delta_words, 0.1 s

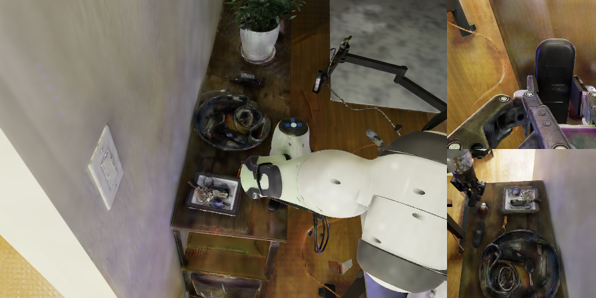R 169 997 613, 1 100 5, -91 -1 41, 35. Camera 1046, 0 78 63, 100 0 0

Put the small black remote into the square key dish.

R right 6 up 33 near 21 tipnear 3 cw 1 tipleft 1 close 34
